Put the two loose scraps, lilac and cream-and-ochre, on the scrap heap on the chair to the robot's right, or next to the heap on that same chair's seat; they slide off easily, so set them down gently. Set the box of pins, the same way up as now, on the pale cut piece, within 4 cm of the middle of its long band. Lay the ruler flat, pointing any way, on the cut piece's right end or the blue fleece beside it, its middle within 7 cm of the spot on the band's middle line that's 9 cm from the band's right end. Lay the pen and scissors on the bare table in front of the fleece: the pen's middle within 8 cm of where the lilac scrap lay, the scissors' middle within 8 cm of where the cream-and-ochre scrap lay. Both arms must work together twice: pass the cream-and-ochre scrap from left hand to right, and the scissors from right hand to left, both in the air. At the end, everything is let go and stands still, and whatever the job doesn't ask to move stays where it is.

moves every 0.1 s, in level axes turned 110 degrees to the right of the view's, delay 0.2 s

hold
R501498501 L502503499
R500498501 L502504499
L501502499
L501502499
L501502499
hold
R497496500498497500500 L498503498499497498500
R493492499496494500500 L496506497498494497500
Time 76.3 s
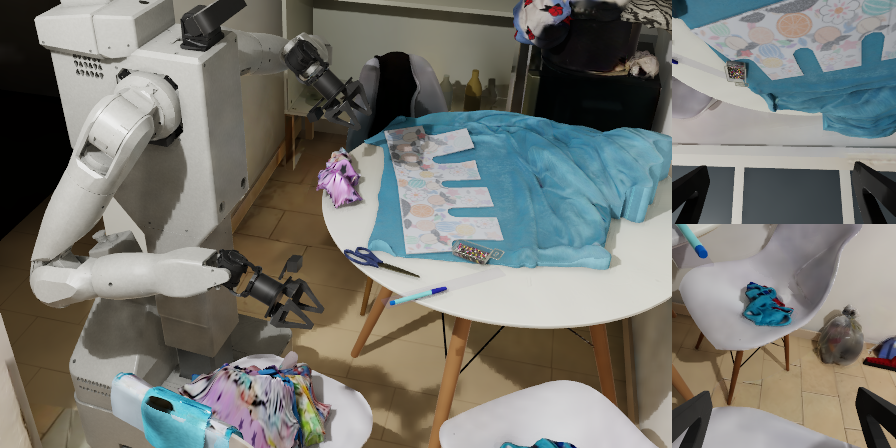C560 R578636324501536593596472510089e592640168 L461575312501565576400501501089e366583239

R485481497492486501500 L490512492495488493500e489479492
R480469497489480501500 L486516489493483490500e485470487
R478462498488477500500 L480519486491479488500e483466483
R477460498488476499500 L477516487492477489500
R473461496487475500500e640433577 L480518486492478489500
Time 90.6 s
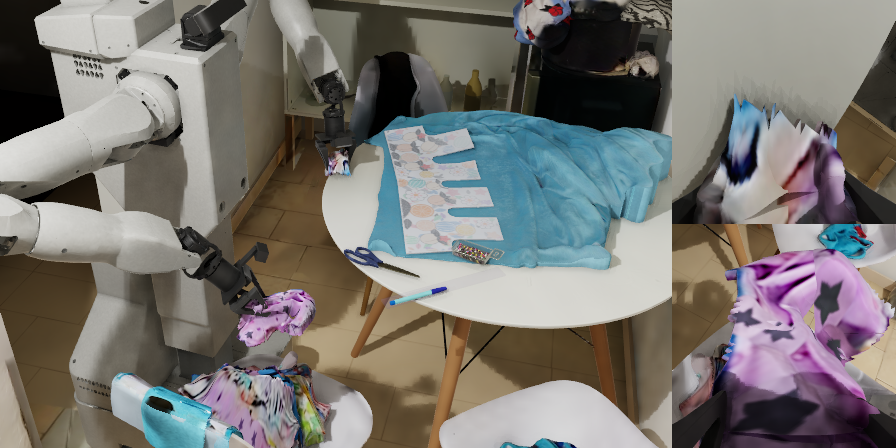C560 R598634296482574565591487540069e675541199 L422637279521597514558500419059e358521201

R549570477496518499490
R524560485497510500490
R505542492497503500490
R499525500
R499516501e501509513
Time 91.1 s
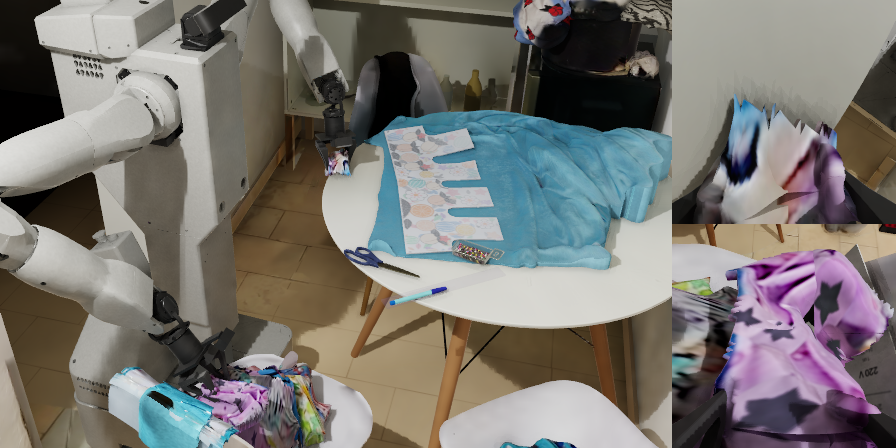C560 R623662287504578562598486512069e675541199 L422637279521597514558500419059e358521201

R500512499e501505511
R503511495499500500522
R502511491498500500522
R501507493498500499520
R500502498
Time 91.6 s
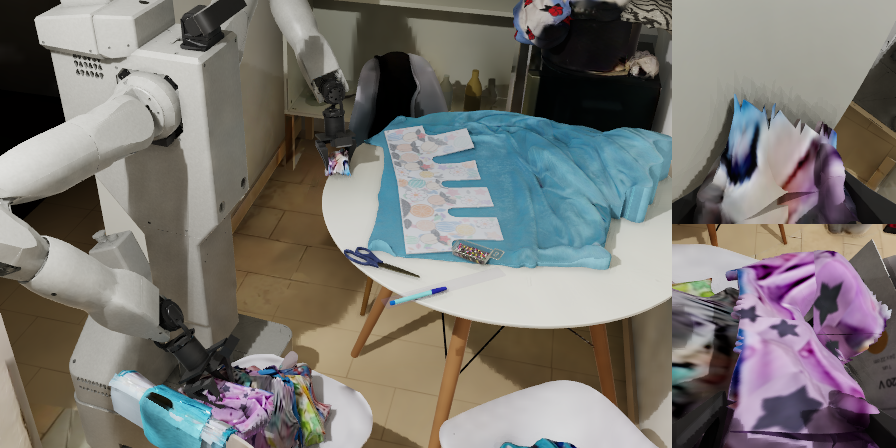C560 R622667287503578563598487511085e675545204 L422637279521597514558500419059e358521201

hold
R501502499
R501502498
R500498497
R500495496
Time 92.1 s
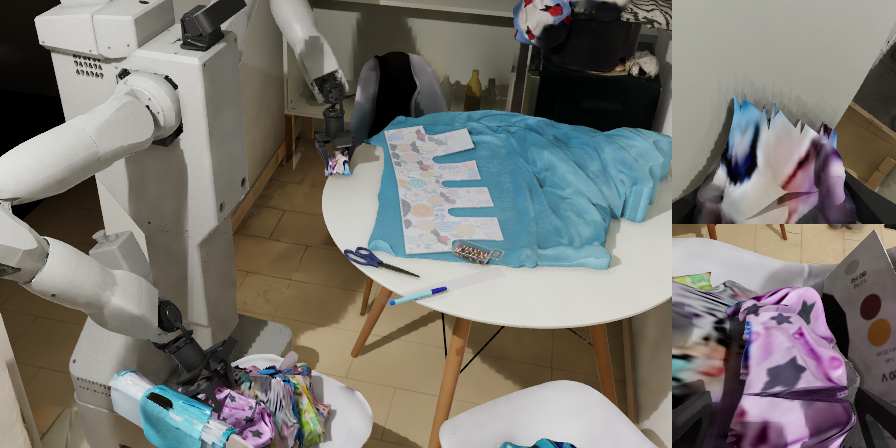C560 R622667288503578563598487511088e675544203 L422637279521597514558500419059e358521201

R501487491
R502480488
R500473486
R500470486
R491462490
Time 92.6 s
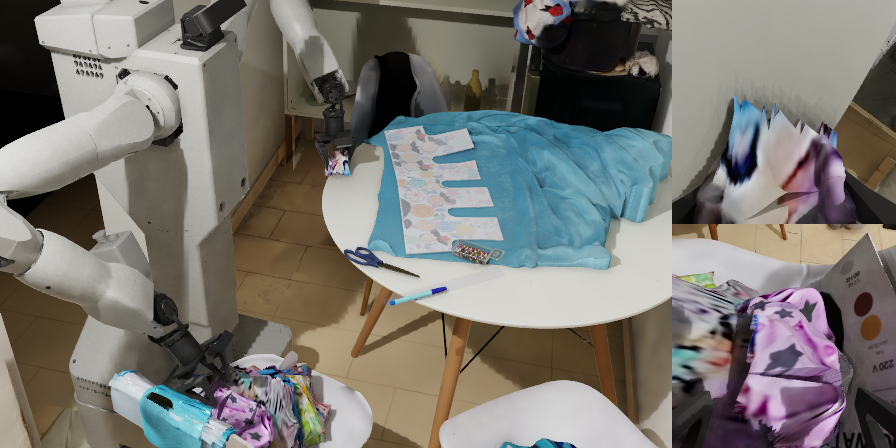C560 R622661284503578563598486511088e675539200 L422637279521597514558500419059e358521201

R484455494e495467489
R483461498e496474494
R487473497
R495492491
R500497498
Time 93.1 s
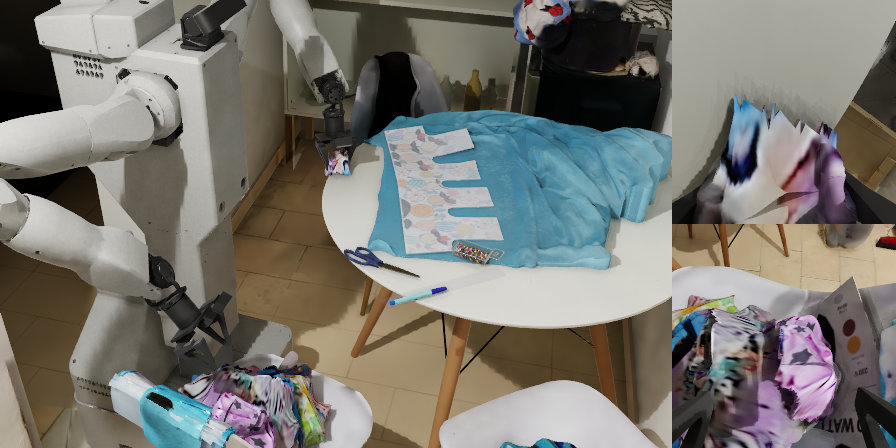C560 R614642282502577563598487513088e673527196 L422637279521597514558500419059e358521201

R502499499
hold
hold
R502500500
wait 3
R493496503501497502500 L500495501
R486491506502494504500 L501490502
R470480514505487508500 L501478504
R458472520508482510500 L501470505
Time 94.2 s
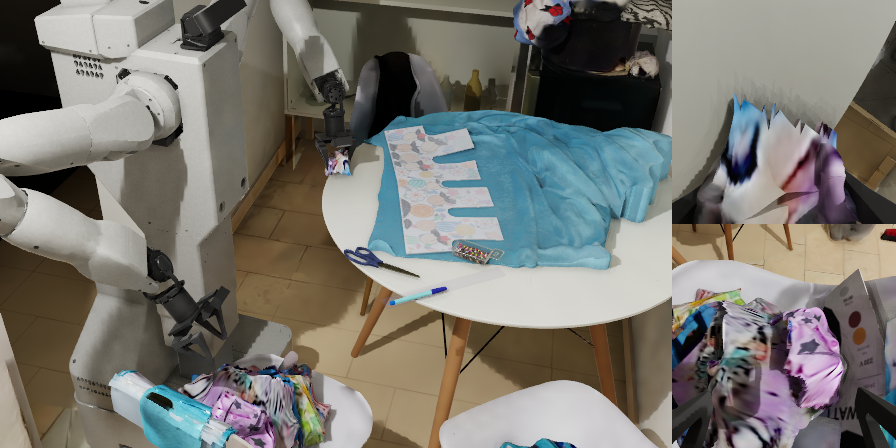C560 R612641282499578563598489515088e673526195 L422635280521597514558499419059e358519200

R449465524510479512500 L505464508501501498500
R446464524510478513500 L508465509502502496500
R445465525510478513500 L516469512503504490500e504487494
R444467524510479513500 L523472516505506485500e502495497
R441470523509479513500 L529477518506508480500
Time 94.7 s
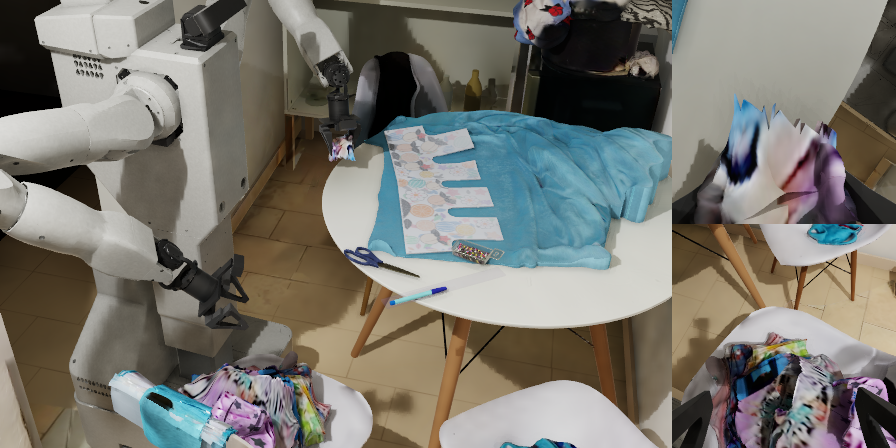C560 R591628291466567566590502544088e673526196 L425622284526595516556499417059e360515197

R439473522509479513500 L531481520506509478500
R438476521509480513500 L535480524508510475500
R436479519508481512500 L538480524508510474500
R433482517508481512500 L538481524508510474500
R437484516507482511500e494560545 L538481524508510475500
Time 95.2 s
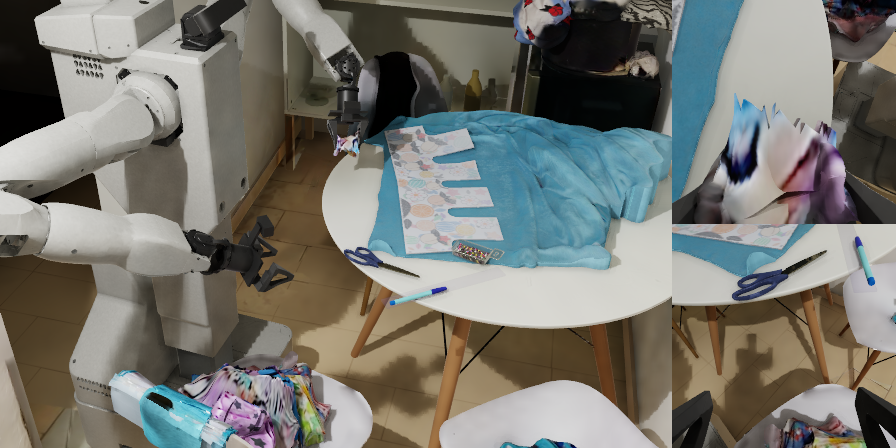C560 R560613301429544554565512575088e675544208 L442608294564574519538491408059e358521199

R450488512506486509500e492550537 L524489515504507485500
R451490511505487508500e489550536 L525489514504507484500
R459496506503490507500 L516492508503505489500
R458500503502490506500 L522487515505506484500
R464495506503491506500 L516492509503504489500
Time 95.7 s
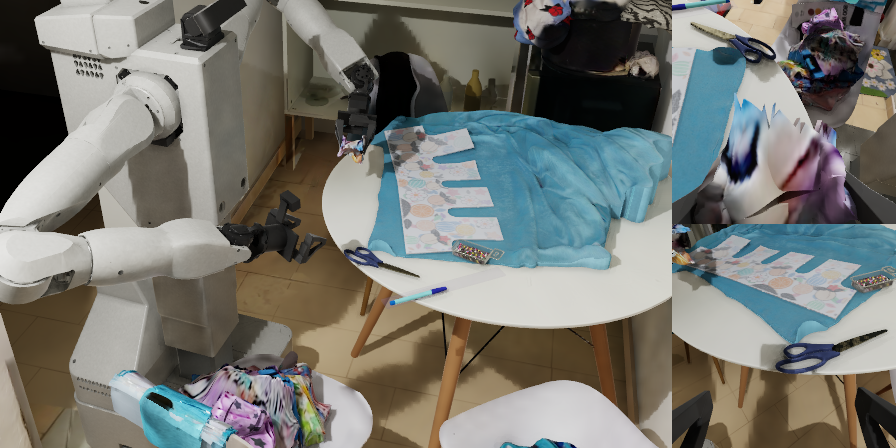C560 R538607307414530541546511588088e672565224 L455602303586549516523491403059e355536207

R462493507504490506500 L522488513504506485500
R467492508504492505500 L517492510503505489500
R463492509504491506500 L521489514504506485500
R465493506504491505500 L518491510503505488500
R462492509505491506500e473538527 L523488512504506486500
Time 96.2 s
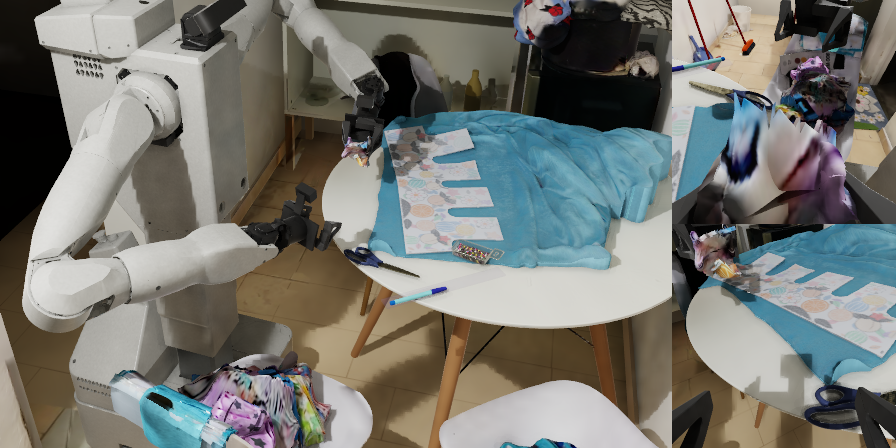C560 R522605309406520528531510595088e664582237 L463597307595529510513493401059e355548215

R465492506504492506500e474534523 L517491508503505489500
R462492508504491506500 L520488512504506486500
R464497504502491505500 L516491509503505489500
R462494507503490506500 L515492510503504490500
R468491507504492505500 L509496504502502495500
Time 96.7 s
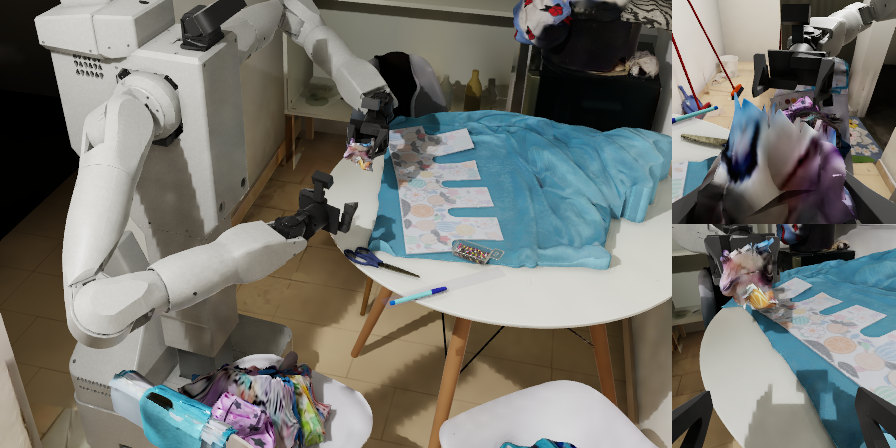C560 R505603312402511515516507598088e653596249 L471593312600508503503497400059e357561223

R465491509505492506500 L509494504502503495500
R469492505504493505500e470522520 L505495503501502497500
R473494504503494505500e472520516 L503497503
R476494504502494504500 L502499500
R485498501501496502500
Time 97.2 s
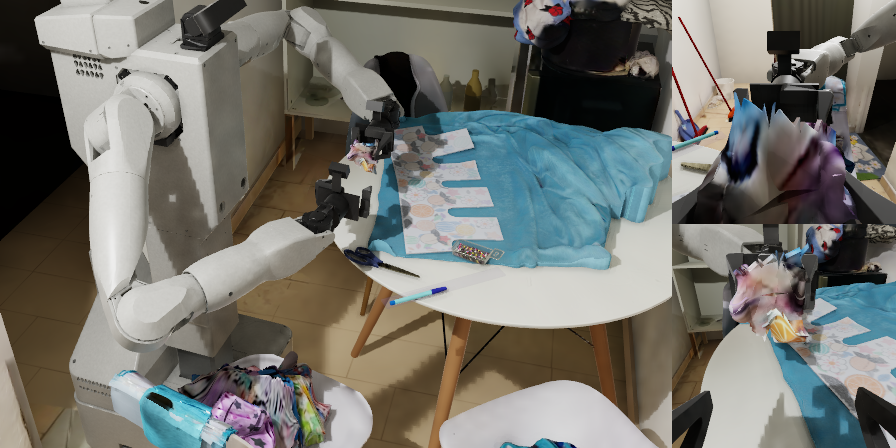C560 R491599316400502504504501600088e641605259 L475591315600502500500499400059e358567227

R493500502
R498498500
hold
hold
hold
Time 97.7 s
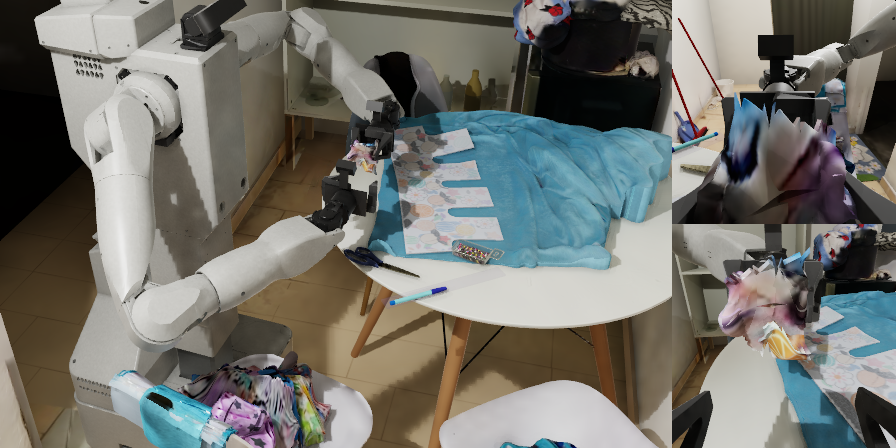C560 R488600317400500500500501600088e635609263 L475591315600502500500499400059e359568228

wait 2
R495500500
R491500499
R479500499
R469500498
R464499496
R466499497
R472499499e474514508
R476499500e477513506
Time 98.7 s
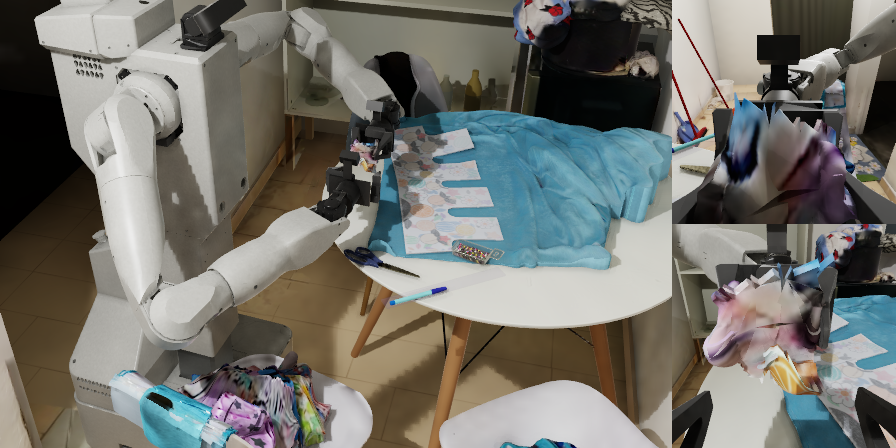C560 R475599315400500500500501600088e627613267 L475591315600502500500499400059e359568228

R483500499
R489501499
R494503499
R498503500
R499503500500500500460
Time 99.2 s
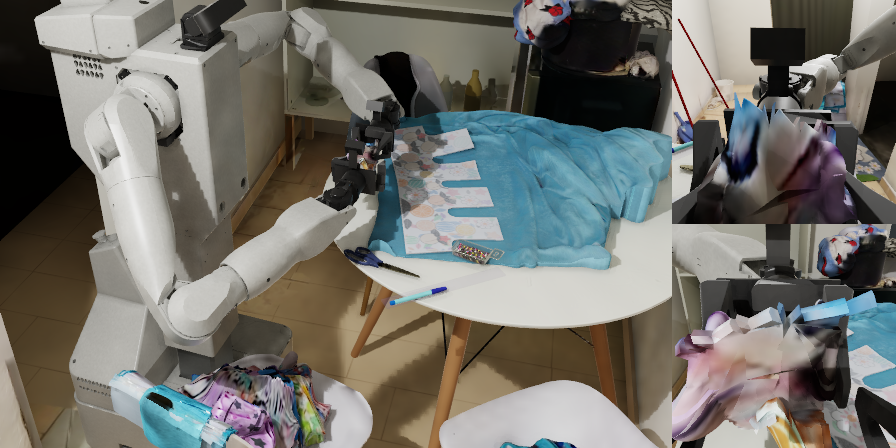C560 R468598316400499499499500600088e620616270 L475591315600502500500499400059e359568228

R499502499500500500460
R499502500500500500460
R500502502500501500460 L501499497
R500502501500500500460 L501499498
R500502501499500500460 L501500498
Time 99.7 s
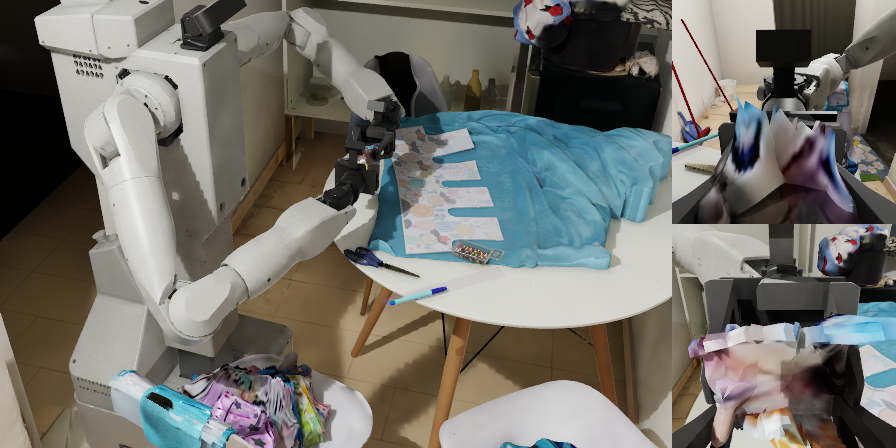C560 R467598315400499499499499600053e619616270 L474591315600501501501499400058e359568228

R500502501499500500460 L500500498
R500502501500500500460
hold
hold
hold
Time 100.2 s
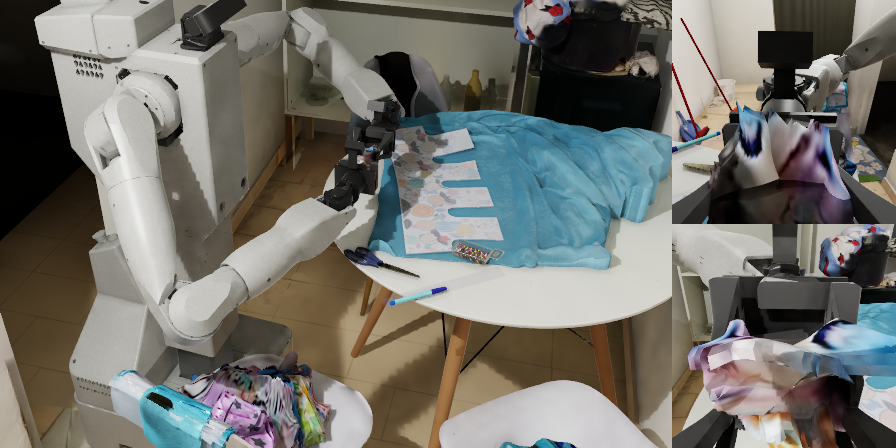C560 R467598315400499498498499600053e619616270 L474591315600502501501499400057e359568228

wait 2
L501500499500500499533
L501500499500500499533
L500499502501499500521
R499499496 L499499504
R499498495 L499500504
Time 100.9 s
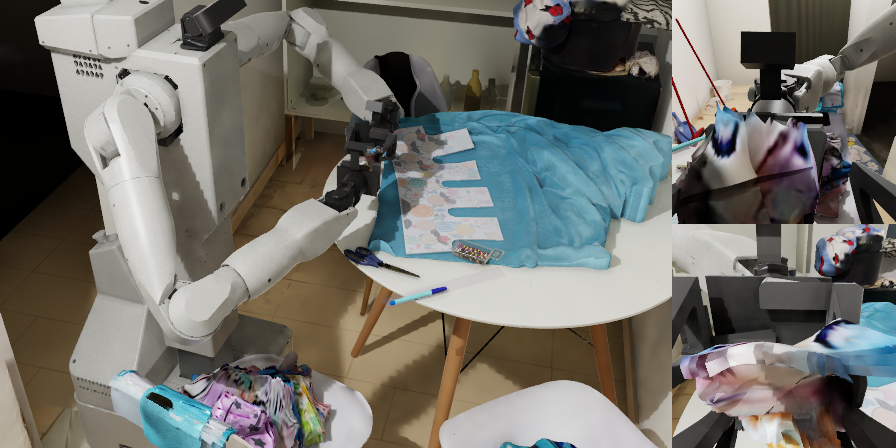C560 R468598317400499500500499600053e619616270 L475592314600501499499499400088e359568228

R500498496 L499499503
R500499497 L499499503
R506500499 L494499502
R513500500 L489499502
R529501501 L479500503
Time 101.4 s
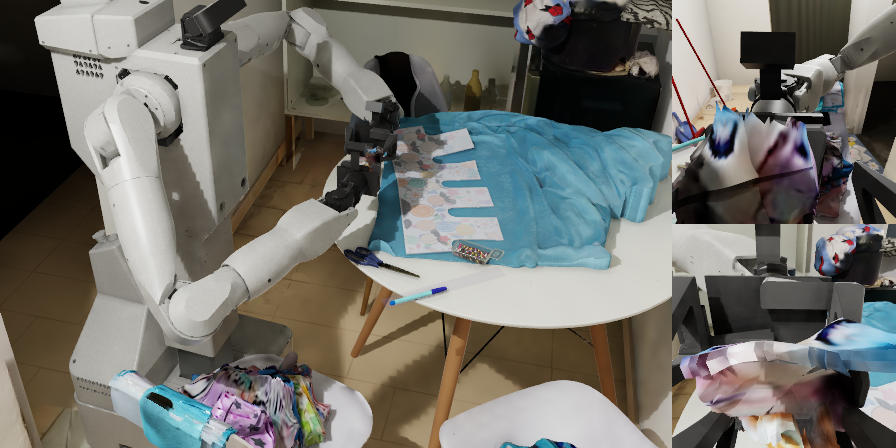C560 R468599317400499500500499600053e622615269 L475591314600501499499499400088e358567227

R542501502 L471502504498499501500
R554502506499501495490 L478509516495493506500
R559503509499501491490 L490512527493489511500
R563503511499500486490e543470482 L505515536490486514500
R567503516500500482490e541465484 L514515540489485515500
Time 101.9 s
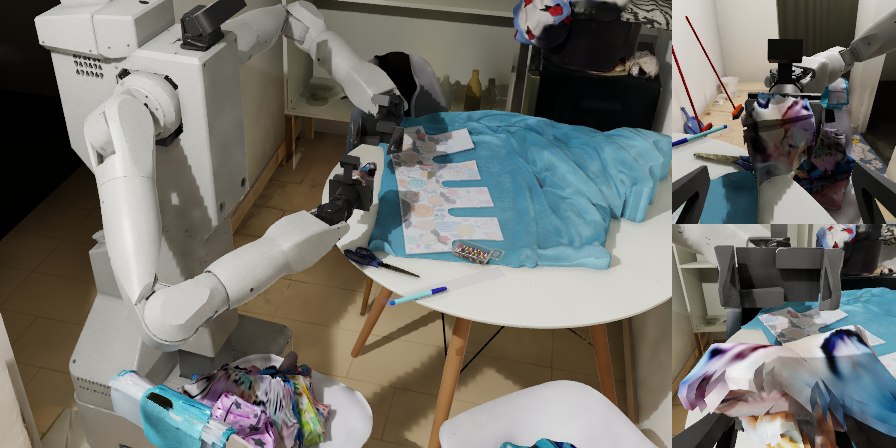C560 R487603316400507499499502600053e634608263 L466592320599507508508495400088e358565226

R568505518500500479490 L519515542489485516500
R569507517499499477490 L521515540489486516500
R569504519499499477490 L522513541489485516500
R569502521500499477490 L522513542489485515500
R569503521501499477490e520469492 L522513542489485515500
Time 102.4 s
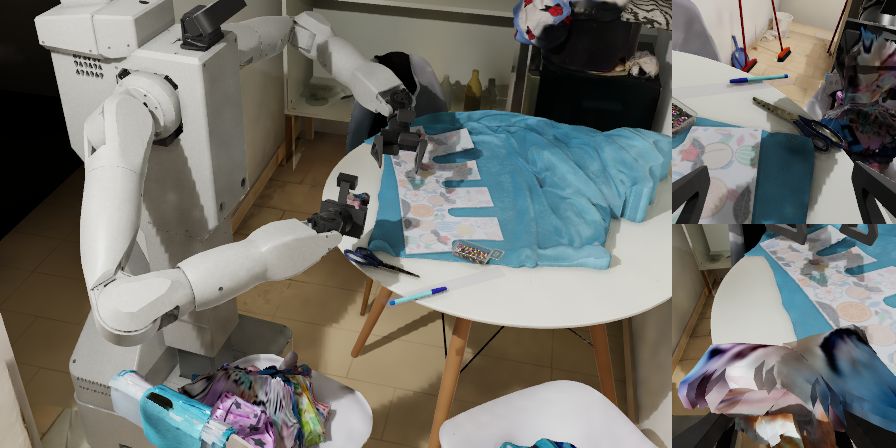C560 R519607321409542493496507600053e652592257 L473600341587538531539483410088e362572237

R570504521500500477490e516473492 L522513542489485515500
R567505520500500479490 L522513542488485515500
R566510517499499479490 L524513542488485515500
R565509519500499479490 L524515544487485517500e541508562
R563510519500500480490 L525517546486483518500e540482570
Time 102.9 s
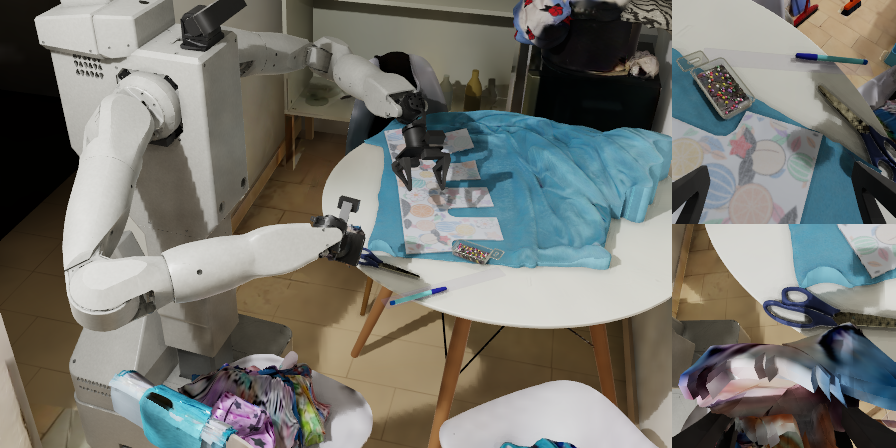C560 R552614328433574488496512599053e660578254 L480606361564564543566483427088e373582256

R558516517500500481490 L525517551485481521500e543459579
R556523514500499482490 L523516561484478525500e552446587
R552529513500499484490 L523516568483475528500e565435595
R550532512500499485490e500503499 L526518574481473532500e580431601
R547539510499499486490e498507499 L527516567482476531500e581430595
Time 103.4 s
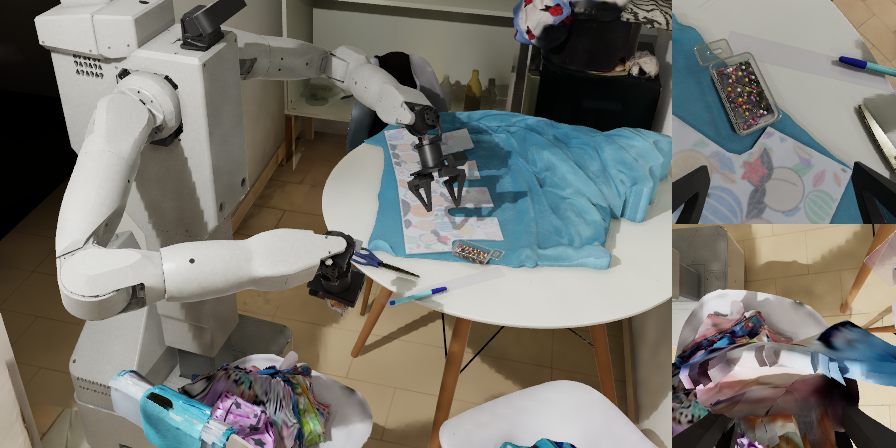C560 R581625335462592487499514599053e662572253 L487611374547577543580483442088e385581275

R543545508499498487490 L523514562483478530500e579430587
R540552504498498487490 L516507552487482526500e567432572
R538553503498498487490 L510500542490485522500e554434557
R535551505499498489490 L505495533493489518500e542440544
R533551505499499490490 L501493526496491514500e531449532
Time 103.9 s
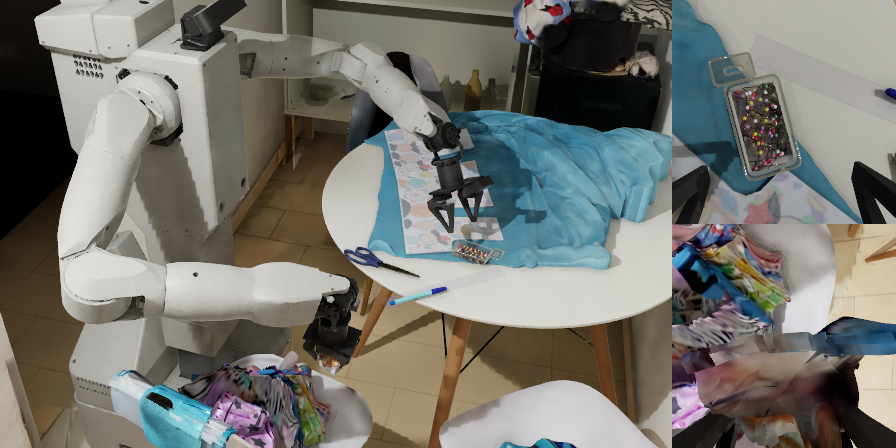C560 R604648338487598484502516599053e661575253 L494618385528589536590490457088e398569292

R524553501499499493490 L499491519499494510500e521460521
R515554498499499495490 L498491513500497506500e512473512
R504555493 L499492507
R498554491 L500497502
R496539492 L497504500
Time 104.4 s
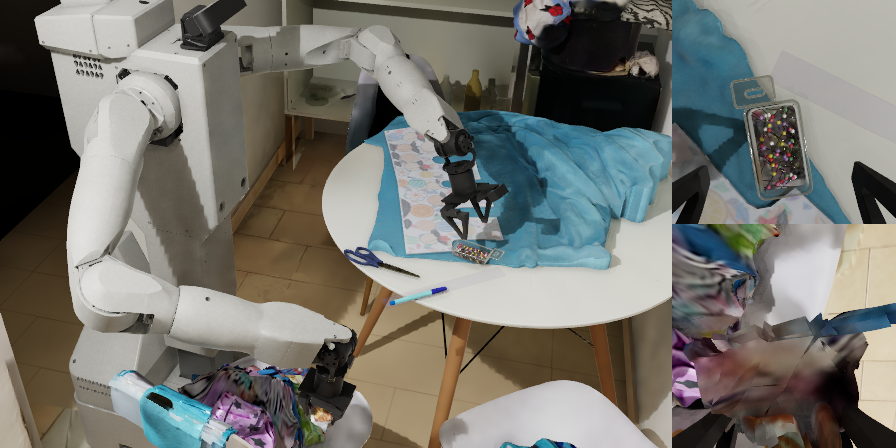C560 R616674339500599483504517599053e658582255 L496613392515592536593500463088e407556301

R496526495e493517498 L496508498
R497511499e496510498 L497505499
R498502502
R498498502
R498497503
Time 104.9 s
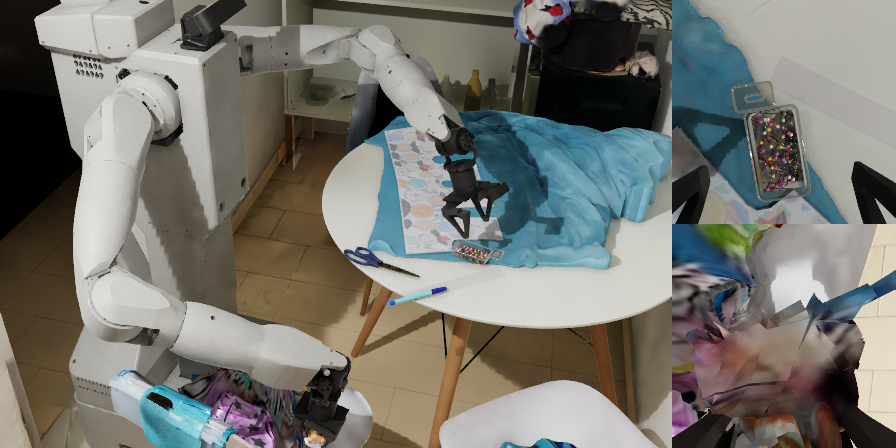C560 R616688335500598482504518598053e655589254 L495615392514593535593500463088e407555301

R498497503
R498497503
R499498503
R499498502
hold
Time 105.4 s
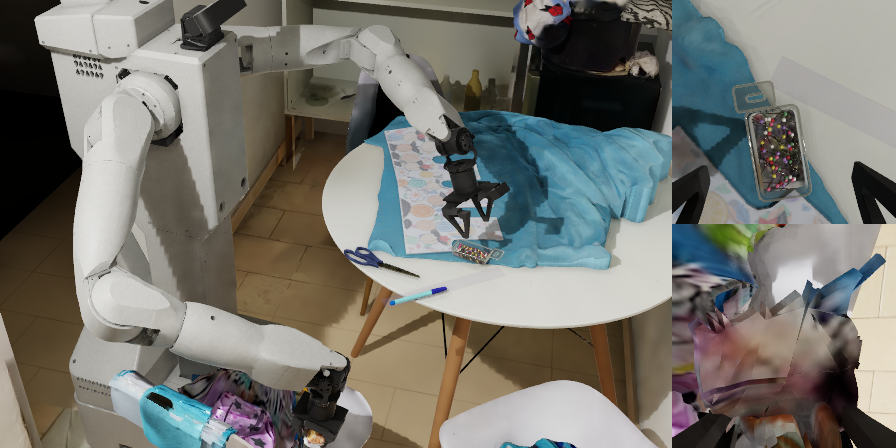C560 R616688335500598482503518598053e655589254 L495615392514593535593500463088e407555301

hold
hold
hold
hold
hold
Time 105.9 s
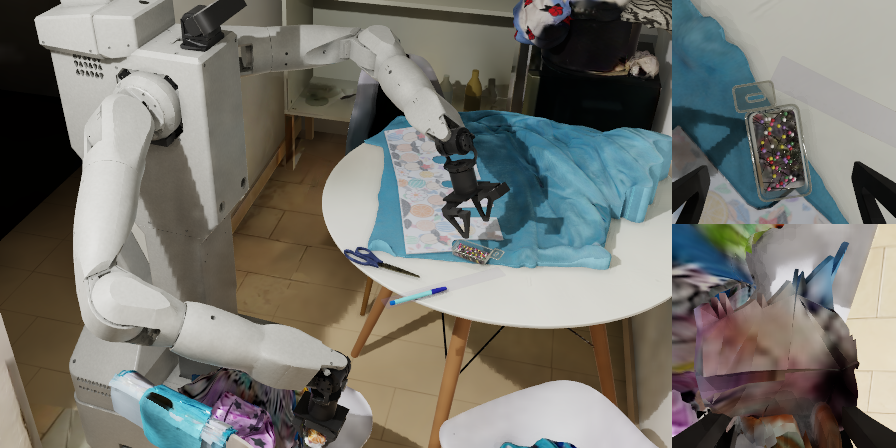C560 R616687336500598482503518598053e655589255 L495615392514593535593500463088e407555301

hold
hold
hold
hold
hold
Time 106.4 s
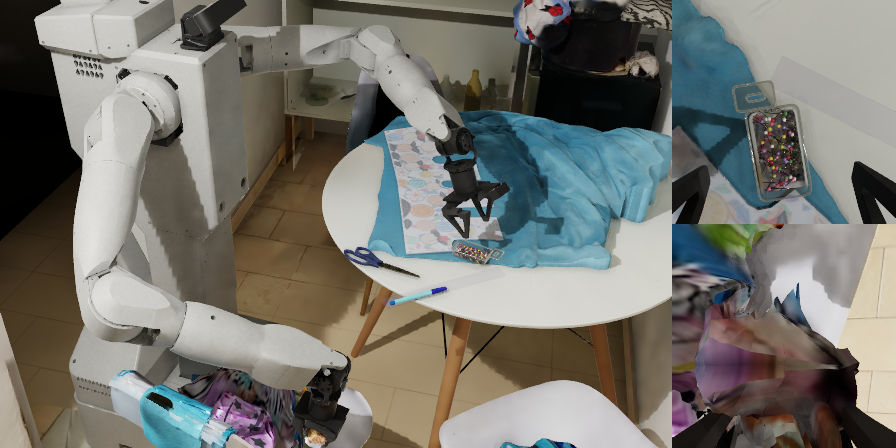C560 R616687336500598482503518598052e655589255 L495615392514593535593500463088e407555301

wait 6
R500506499 L500506500500500500495
R500512498 L499511500500501500495
R499527495 L498521499
R499538493 L497531498500501500500
R498544488 L497532497
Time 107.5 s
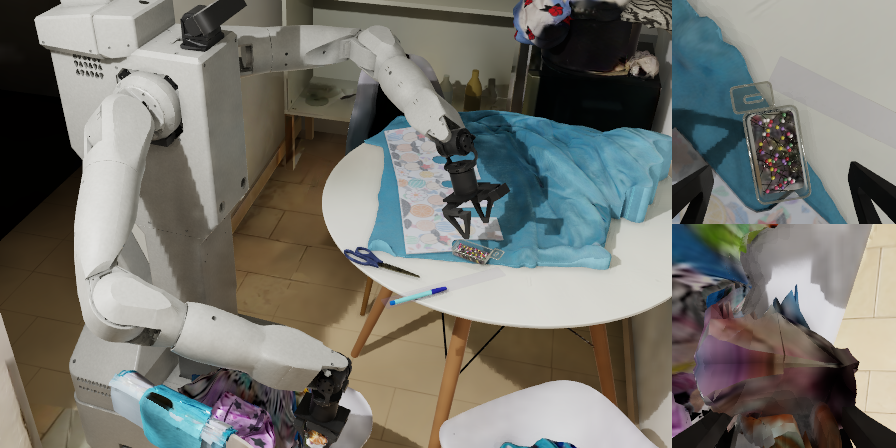C560 R616689338499599484503516599052e654591255 L495617392515592535593499462083e407557301

R497543486 L497528498
R497533490 L499519500
R498526494 L501516501
R499517495 L502510502
R499512497 L502507501
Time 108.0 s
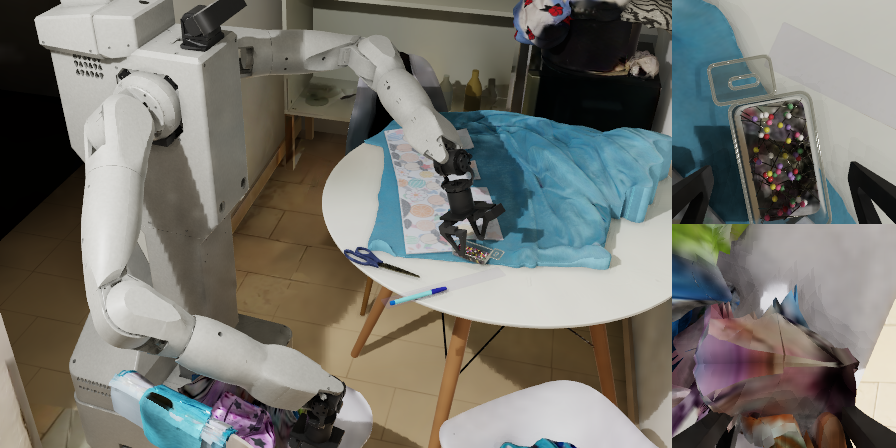C560 R616707332500598482502518598052e650597255 L493632390514593533593499462083e407563300

R499506498500500500524 L502503501e501507499
R499504499500500500524 L503501501e501506499
R500502499500500500521 L503501500
R500501499500500500505 L501502500
R500501499
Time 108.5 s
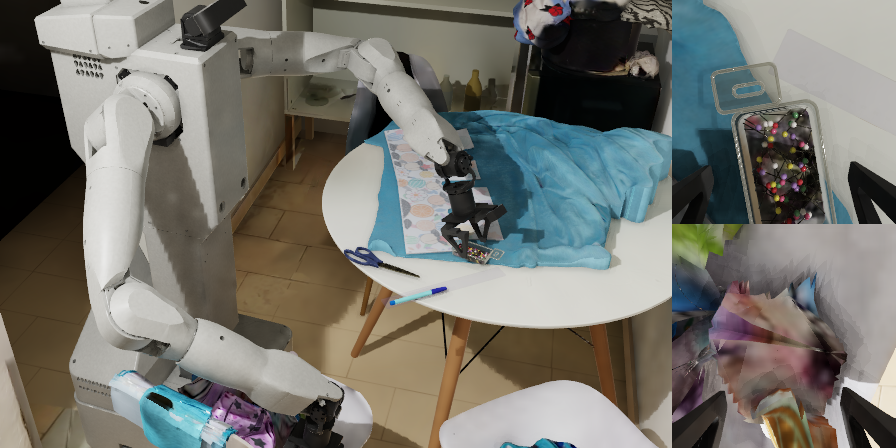C560 R616710332500598483503517598074e648599256 L493631392515593535593498463083e407564299

hold
hold
L501499500500501500460
L501500500500501500460
L500500500500500500460
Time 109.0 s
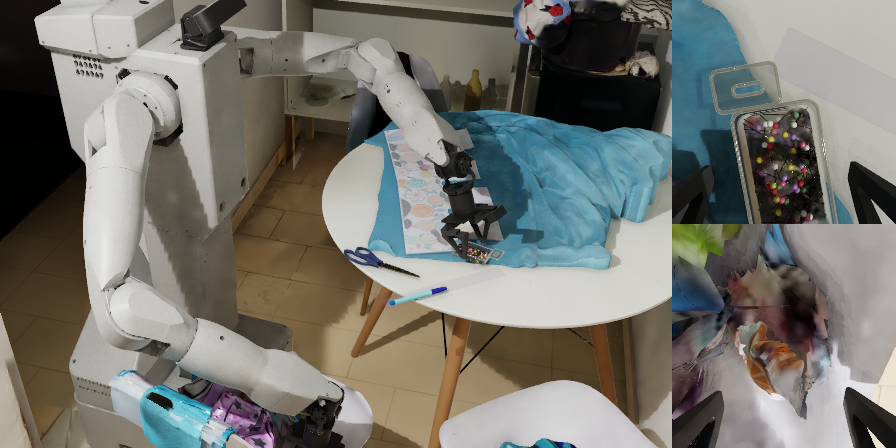C560 R616710332500599483503517598074e648599256 L493632392515593535593499462070e407564300

L500500500500500500460
L500500500500500500460
L500500500500500500460
L500500500500500500460
hold
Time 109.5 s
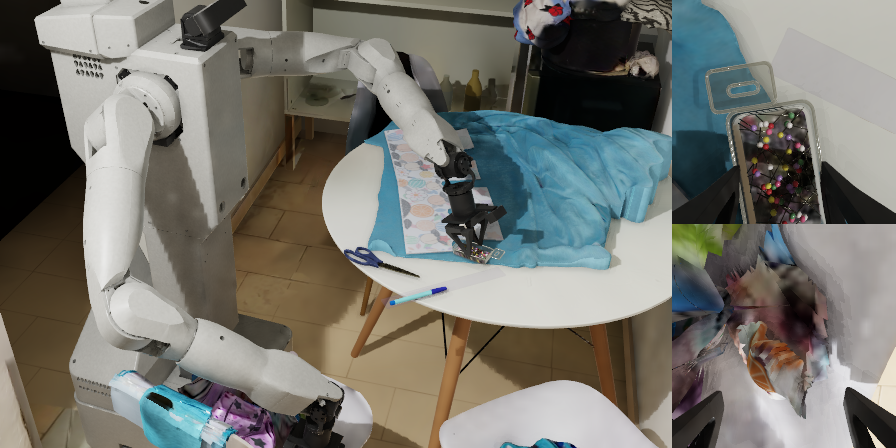C560 R616710332500599483503517598074e649598255 L493632392515593535593499462048e407564300

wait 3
R499496500 L500495500
R500491501 L500489500
R501480503 L498478499
R502471505 L496471497500502500490
R503457510 L485470488501508499490
R504450513 L469474482501511500490
R504441513 L450488472501515501490
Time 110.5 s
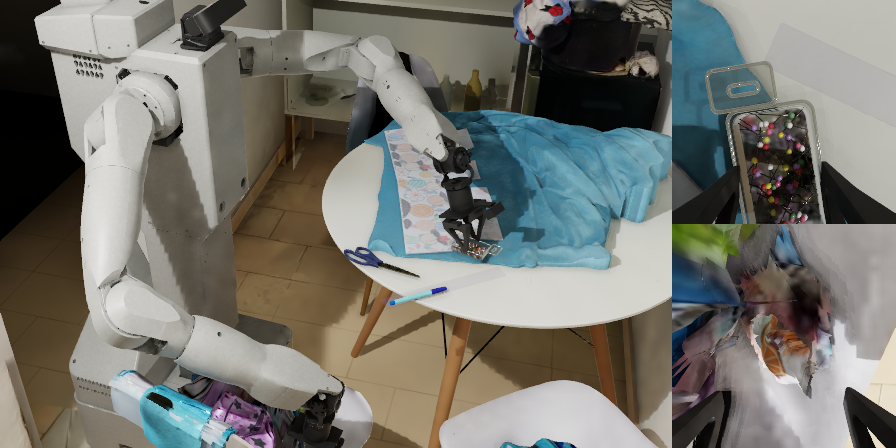C560 R615701333500598482502518598074e651594255 L494625389517593533590498457048e403560297

R504436513 L442496467500517501490
R501433514501498500500 L439494465501518501490
R499432515502495500500 L441487465502519500490
R493435514503490500500e508482500 L443486465502520500490
R488437513504485500500e506484502 L441491462501520500490e457495447
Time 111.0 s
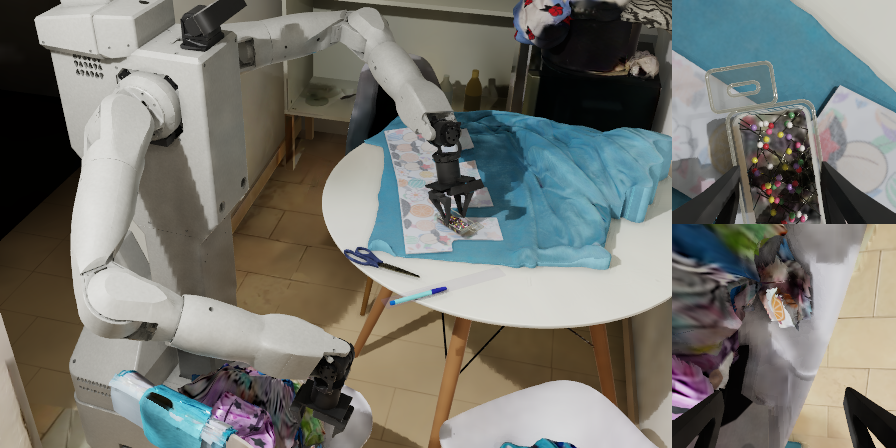C560 R615672338499598482500518598074e657584255 L471623373526593526574498432048e384551282

R480443510504479500460 L440493461501520500490e460501444
R476448507504474500460 L438497458501521500490e462504441
R474447510505472500472 L438499455500521500490e466504440
R473447511506473501492 L438499456500521500490e470505441
R472451511506473501500 L444501461500518500490e476507447
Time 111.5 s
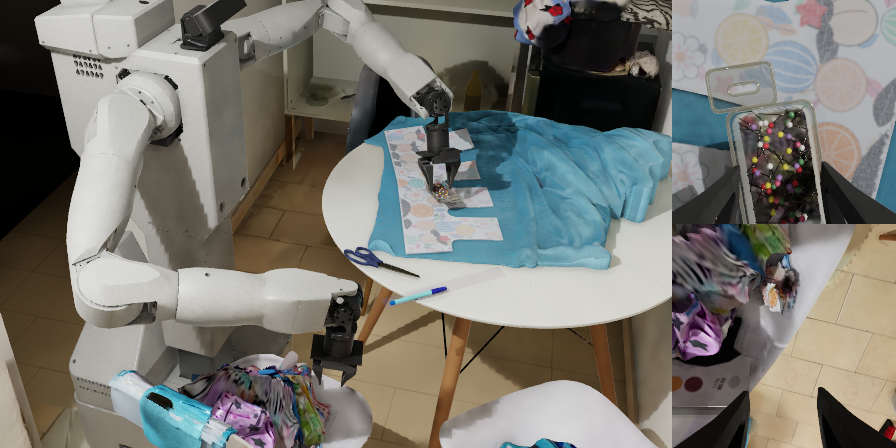C560 R606645343504599488464512592031e659576258 L448620356533593517547499412048e368548261

R471455511505472500500 L451503467500515500490e482508454
R470463511505472500500 L466506477501511499490
R469468512505472501500e494484518 L476512481500508499490
R469475511505472500500e494484517 L489513489500505500490
R470475513506470500500 L493515493
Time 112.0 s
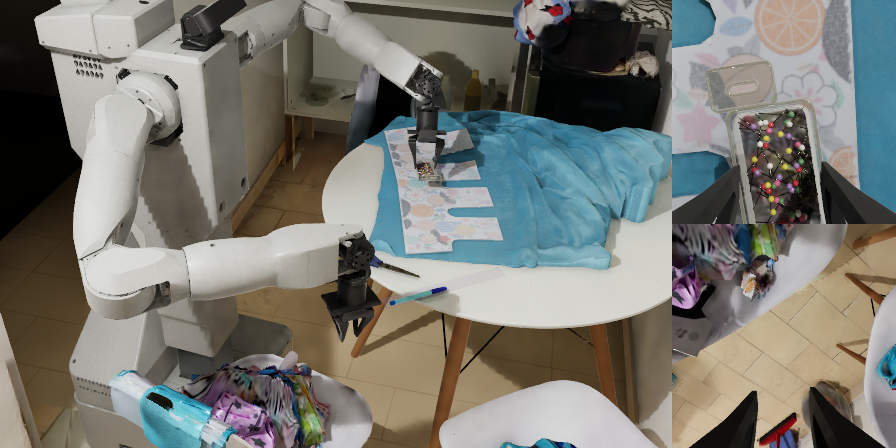C560 R592626348505600498425505566032e657571264 L428621343537593510524500403048e360551243

R467478515506470501500 L498517497e500515497
R467486514506472501500 L499518499e501518498
R469493512505473500500 L500518498e501518499
R469495511504472500500e490492516 L499519496e501516498
R468496511504472500500e489491517 L498518495498501500520e501513498
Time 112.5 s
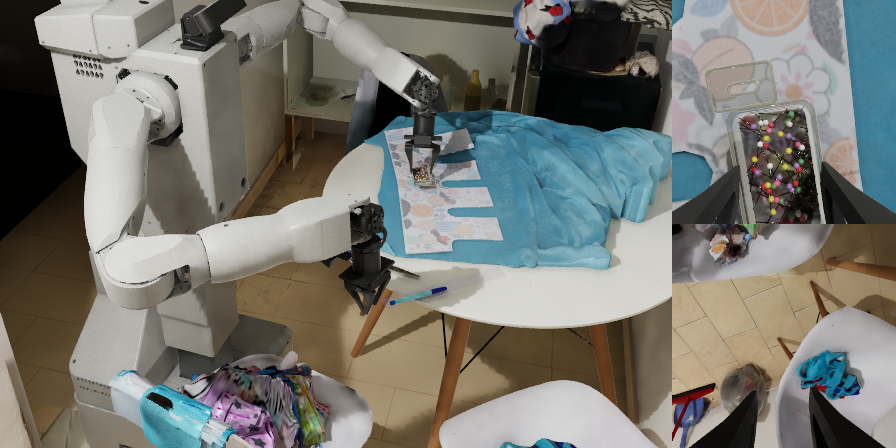C560 R578617355502599510402500522032e652567272 L427626342537593509522501402048e360554241

R469491514505472500500 L498513494498501500520
R469485517507473501500 L499508496499500500518
R469491514506473501500 L500502498
R468498514504475500500
R464498518504473499500e478395534
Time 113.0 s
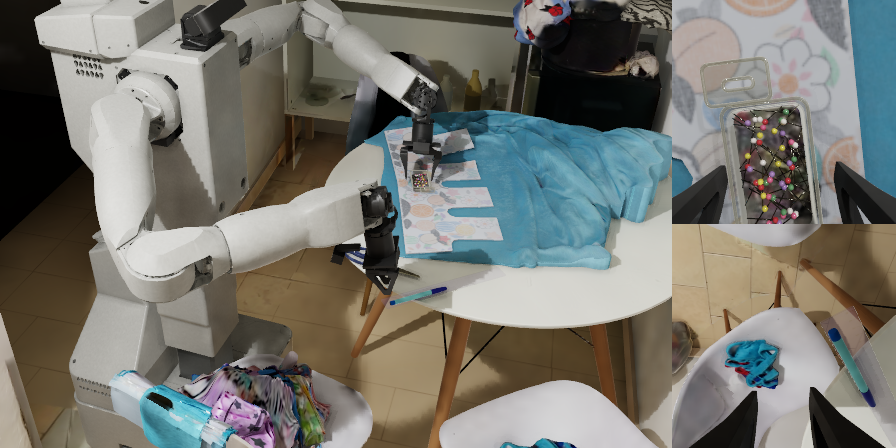C560 R562616359494598516403498475032e647564279 L426631340536593507522499402066e360558240

R450494533506475499500e462409545
R436496542506477499500e447425555
R436500541505480499500e444441553
R441503537504484498500e445458548
R457499529503489497500e457471535
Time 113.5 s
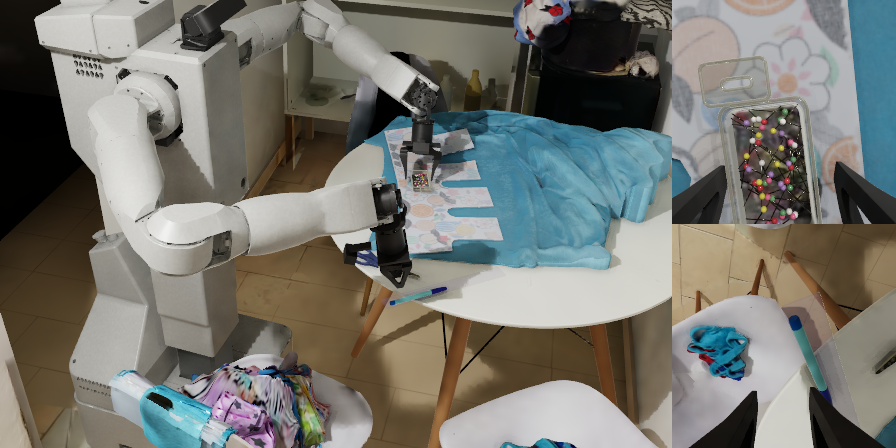C560 R549620364489598516408496460032e641552288 L426631340536593507522499402066e360558240

R475495518503494498500e473483520 Le501505500
R490492509502498499500 Le501505500
R503495504 L500502499
R506503501 L500509494
R503501500 L500503498
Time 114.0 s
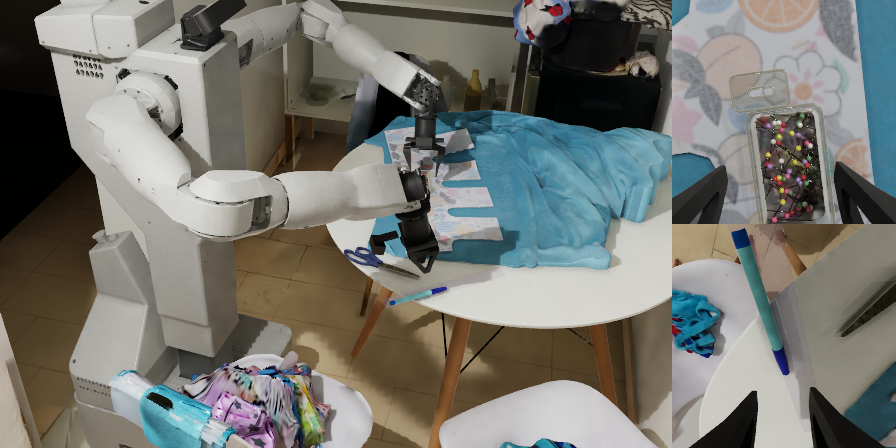C560 R537618371488598518413499452032e629544298 L426629342537592509522501402066e360558240

R502501500 L500497503
R502501500 L500496503
L500498501
hold
hold
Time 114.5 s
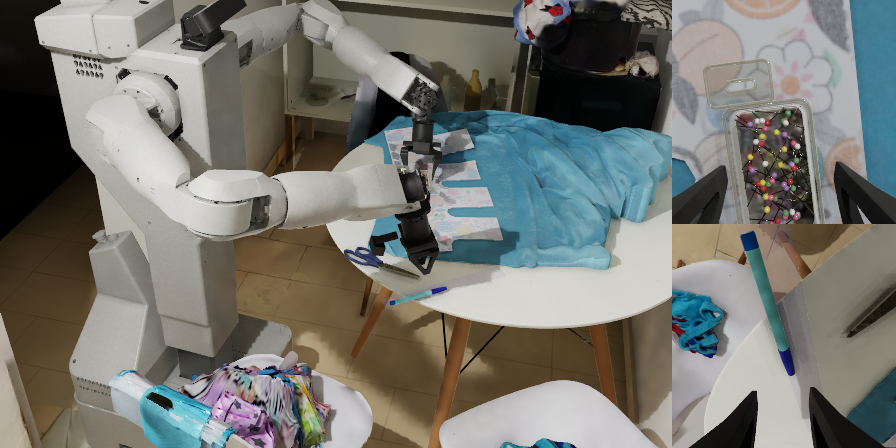C560 R538618372489598518412499452032e629544298 L426631340537593508522500402066e360559240

hold
R500506501 L500495501
R500512502 L500490500
R499524502500499500500 L500480501
R499532502500498500500 L500472501501501499500
R498531501e497530500 L499467501505504494500
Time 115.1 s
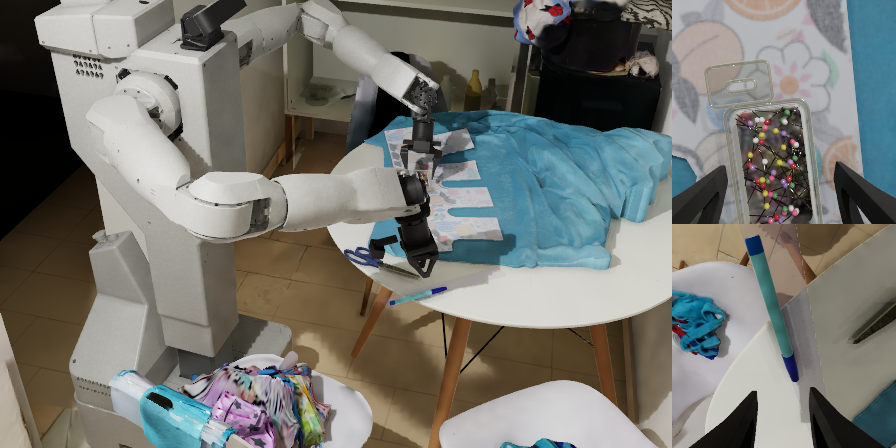C560 R539622372489598519413500451032e629547298 L427629340537593506521498402066e359558239

R497527499e498530499 L496469500509506490500
R498523498 L494476495512508485518
R500521498 L492479494514510481518
R499512500 L492483491514511480511
R498506501e499511499 L492485492514511481500
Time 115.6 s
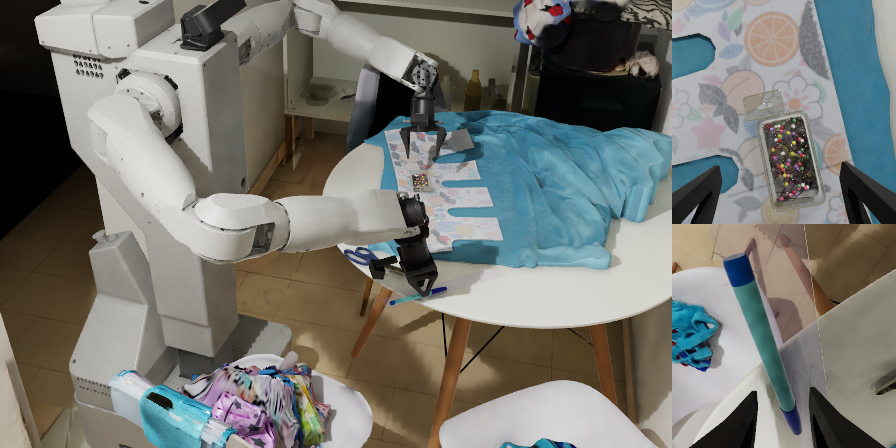C560 R539636371490598517413500450032e628556297 L427612341556581516509513401082e357555232

R497503502e499509499 L492489496511507486500
R498502500 L494493497507504491500
R500503499500500499467 L497497498503502495500
R500501500500500500467
R498499500500500500481
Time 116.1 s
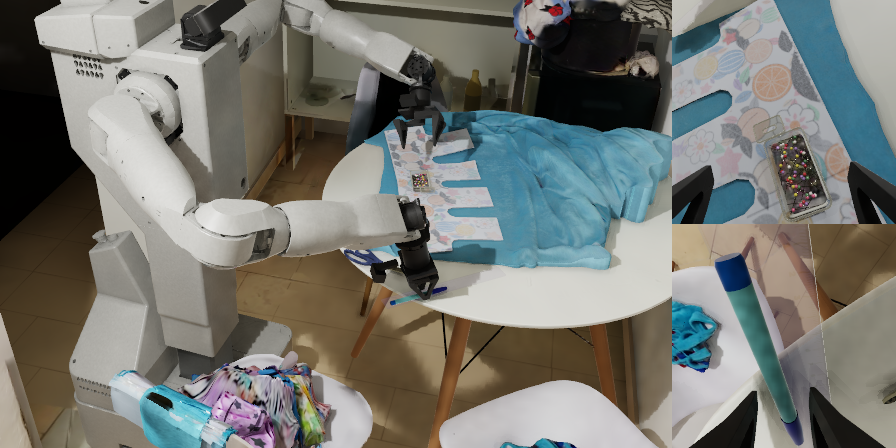C560 R539636372489598518413499451019e628559297 L424607337573565519501528404083e356553224

R498499500500500500491
R499499500500500500491
R499499500500499500491
R499500500
hold
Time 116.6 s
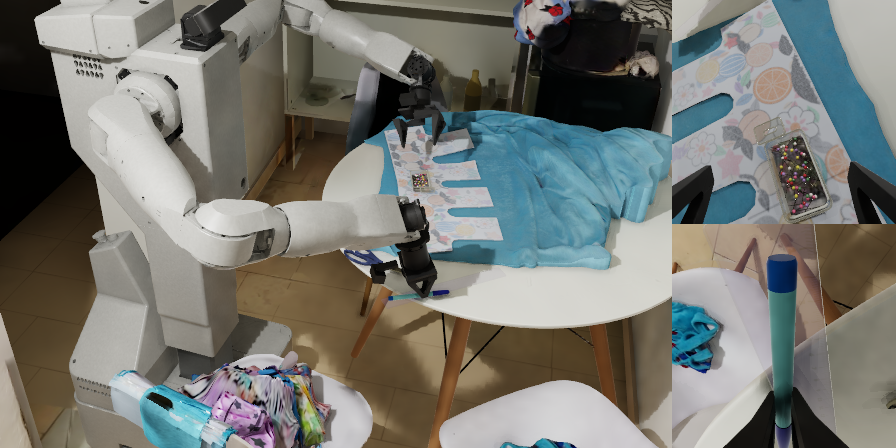C560 R539636372489598518413500450010e628559297 L424607337574565519501528404083e356553223

hold
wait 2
R500495500 L500498500502501498500
R500491500 L499496499503502496500
R500480499500501500491 L497492498507505491500
R498469499 L496488497510508487500
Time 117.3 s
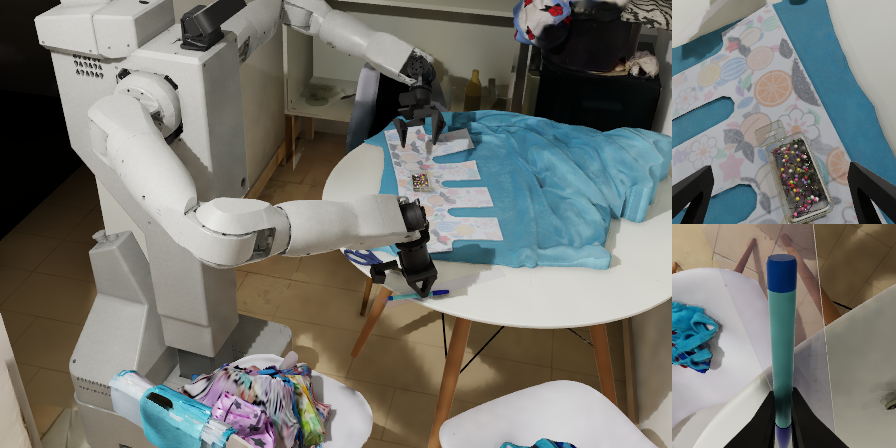C560 R539636372490598518413500450010e628556298 L425606337576562519500530405083e356553223

R488465492502506501491 L493486495511509485500
R480466484502510500491 L492487495511509485500
R465477467501515501491e494505504 L493486495512509485500
R456486457500519501491e487519507 L495486495512509485500
R447495446499522502491 L495486495512509485500
